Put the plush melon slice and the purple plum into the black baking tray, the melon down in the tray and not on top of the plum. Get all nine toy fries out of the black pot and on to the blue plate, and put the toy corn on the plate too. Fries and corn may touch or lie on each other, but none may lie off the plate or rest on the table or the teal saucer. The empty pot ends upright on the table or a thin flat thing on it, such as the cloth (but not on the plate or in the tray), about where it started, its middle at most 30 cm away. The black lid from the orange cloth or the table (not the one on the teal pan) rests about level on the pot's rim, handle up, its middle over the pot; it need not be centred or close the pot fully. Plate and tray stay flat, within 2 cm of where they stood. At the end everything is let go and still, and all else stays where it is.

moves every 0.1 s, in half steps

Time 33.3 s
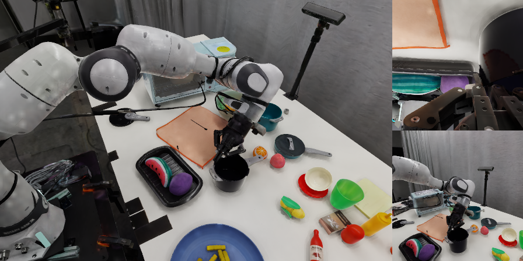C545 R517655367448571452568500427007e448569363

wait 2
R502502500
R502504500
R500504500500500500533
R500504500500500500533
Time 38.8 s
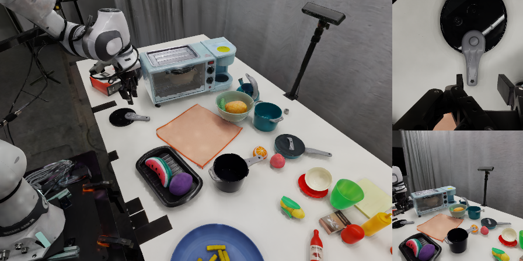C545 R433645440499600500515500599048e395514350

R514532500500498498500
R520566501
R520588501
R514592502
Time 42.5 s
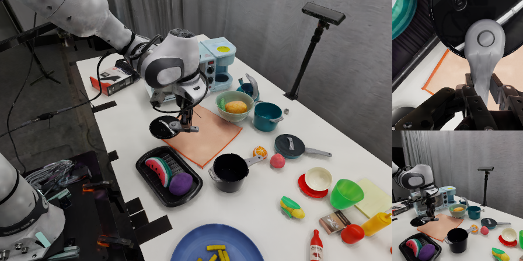C545 R495646397501600500514500599027e411516344

R600482427
R600480427
R603480428
R604480426
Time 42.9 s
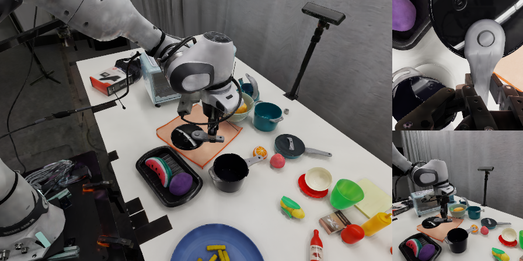C545 R517642381501600500514500599027e419519343

R603482428
R603484428
R601488431
R601494429
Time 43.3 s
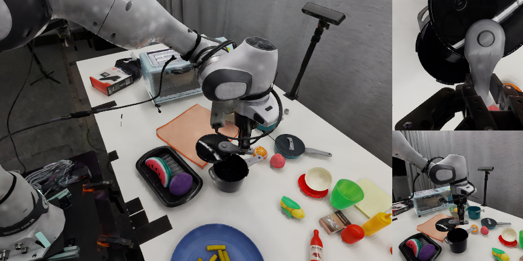C545 R539639365501600500514500599027e430526343

R583504443
R566512456
R534520481
R513522494
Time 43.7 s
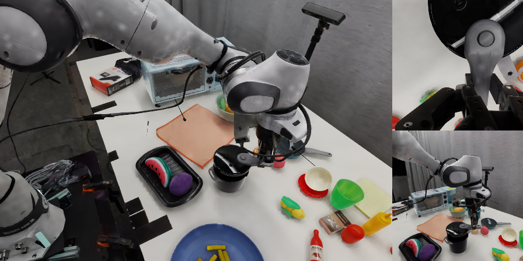C545 R550643356500600500514500599027e439533342

R500510502
hold
hold
hold
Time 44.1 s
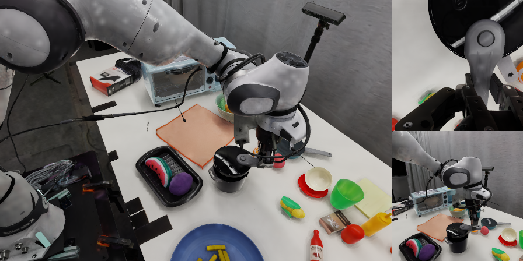C545 R550644357500600500514500599027e439534342

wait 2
R498508498
R498516498
R500524498
R502526500
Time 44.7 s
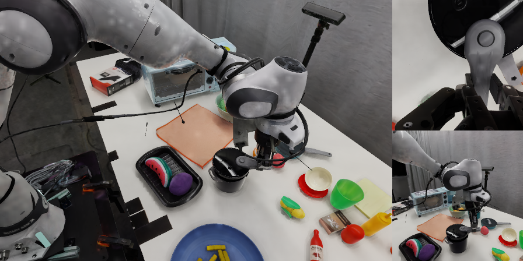C545 R550647356500600500514500599027e440534342

R502522500
R500516500
R500508500500500498529
R502504500500500498529
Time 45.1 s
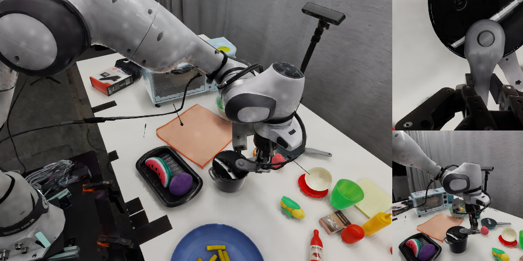C545 R550649356500600500514500599027e440535343

R502502500500500500528
R500502500500500500520
R500502500500500500511
hold
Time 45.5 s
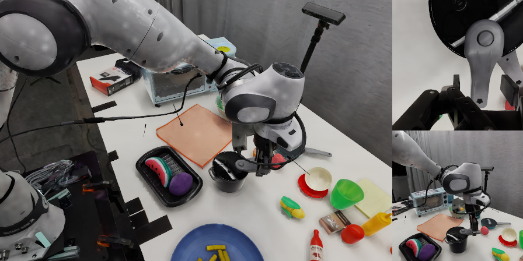C545 R550649356500600500514500599055e440535343

hold
hold
R500488500
R500474500
R511444490500508500500
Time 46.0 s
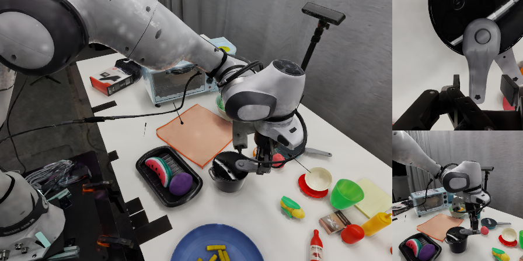C545 R550648356501600500514499599055e440535342

R519426477498514502500
R549458446498532502509
R572502425498550502509
R583534419498552500507
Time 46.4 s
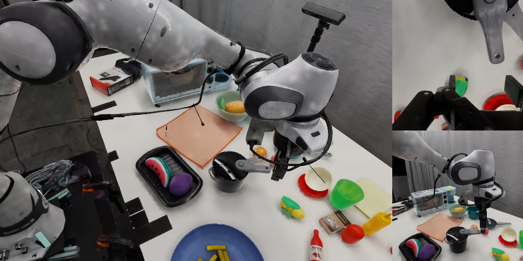C545 R561641344501600500542500591064e445539339

R577526432500546502500
R558502453500536502500
R548502457500530502500
R532508473500520500500
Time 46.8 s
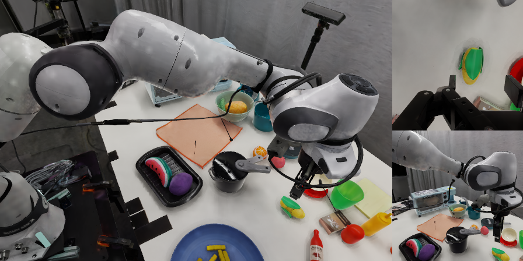C545 R572643333500600500563500578064e454551335

R520506487500512500500
R506496497498506500500
R500494498
hold
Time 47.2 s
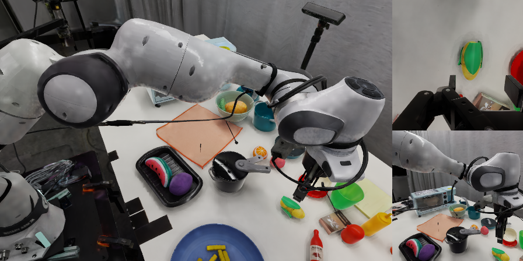C545 R575644332500600500567500575064e456554334

hold
hold
hold
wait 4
R502518498500502502500
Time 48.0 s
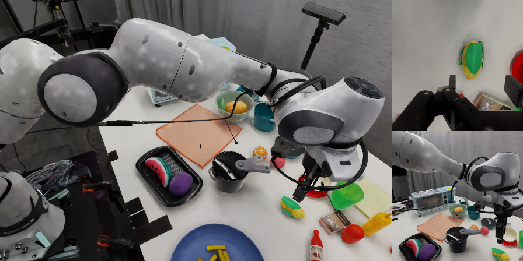C545 R574644331500600499567501574064e456555334

R503534495
R507566495500504500500
R510582497
R506586499
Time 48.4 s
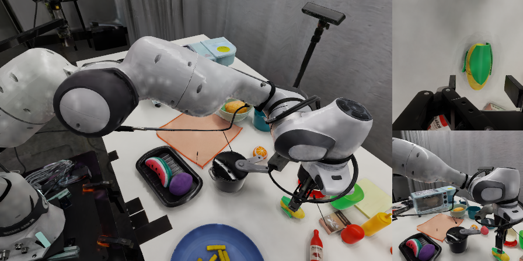C545 R575658330499600498569502573064e458561334

R506580501502502498500
R505550503
R505532503
R503510504
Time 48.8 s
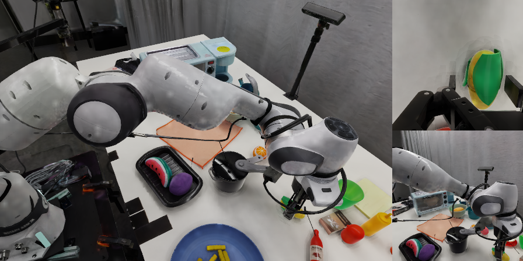C545 R575669330499600498569502572064e460566334

R504502501
R504498501
hold
hold
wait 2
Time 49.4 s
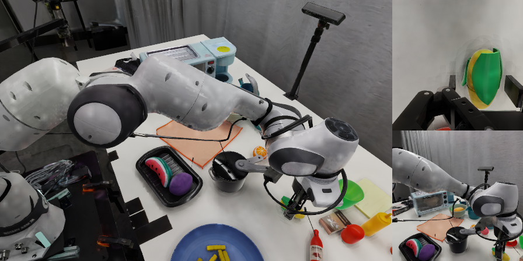C545 R575669330500600499569501572064e460567334

hold
hold
hold
R500500500502500500460
R500500500500500500460
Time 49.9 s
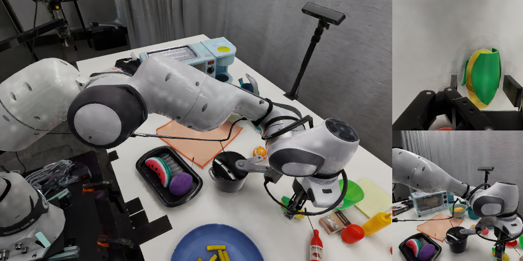C545 R575669330500600500569500572056e460567334

R500500500500500500460
R500500500500500500460
R498500500500500500460
R500500498500500500460
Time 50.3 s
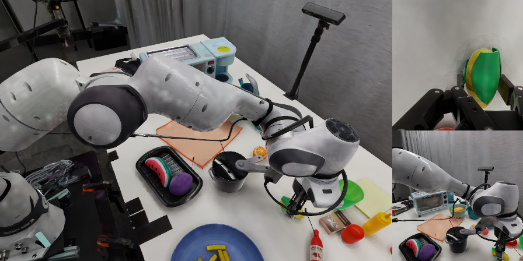C545 R575669330500600500569500572047e460567334

R498500500500500500460
hold
hold
hold
hold
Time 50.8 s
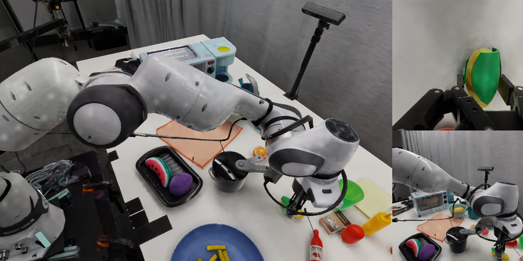C545 R575669330500600500569500572047e460566334

R500486498
R498472498
R473448482
R449438467
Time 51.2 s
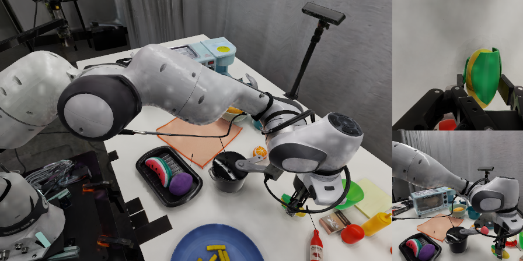C545 R572662328500600500569500572047e457559334

R417446445
R404464437
R397486430
R399490432
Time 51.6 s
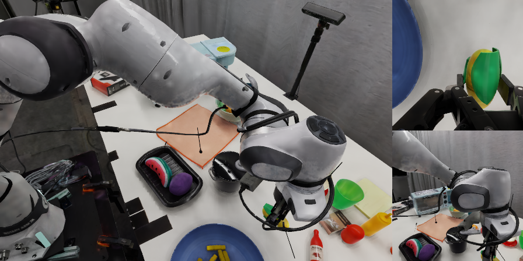C545 R553655315499600500569500572047e446538333

R399490432
R399490432
R403496433
R408502437
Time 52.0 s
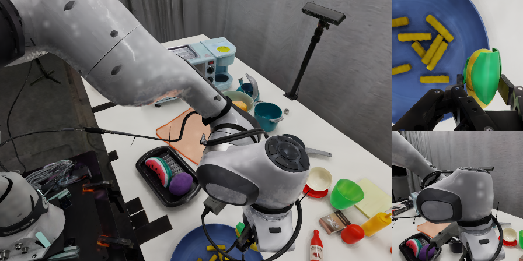C545 R532653301500600500569500572047e436526328

R442532460
R473556480
R502554498
R506538497
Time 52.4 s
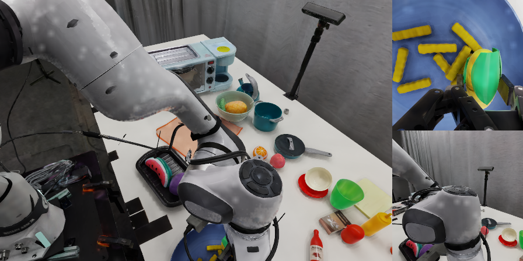C545 R526663297500600499569501573047e436526327

R508510499
R504506497
R504506499500500500514
R504506499500500500512
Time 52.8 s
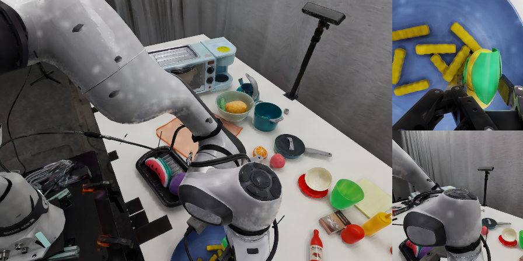C545 R526664297500600499569501573050e437527327

R506502497500502500512
R506500497500502500505
R504500497
hold
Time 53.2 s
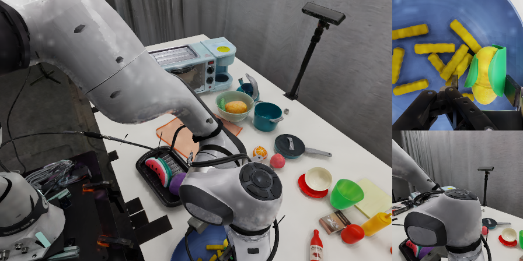C545 R526665297500600499569501572059e438527327

hold
hold
hold
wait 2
R500484500
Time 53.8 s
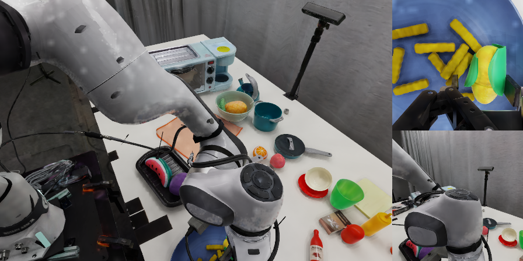C545 R526664297500600499569501572058e437527327

R500470500
R500434500
R498412500
R496396501
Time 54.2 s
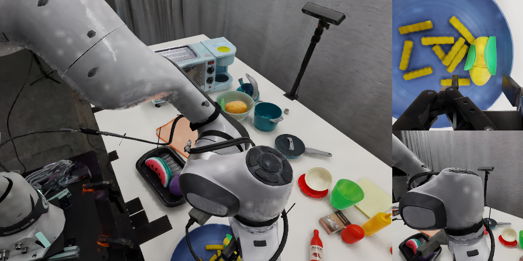C545 R527650297500600500569500572058e431522326

R494398501
R496414499
R496428499
R498456498
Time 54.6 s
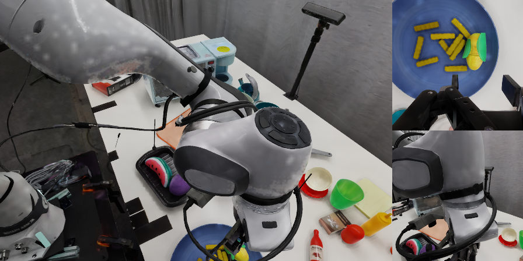C545 R527634297500600500569500572058e422516323

R498472498
R498490498
R498496498
hold
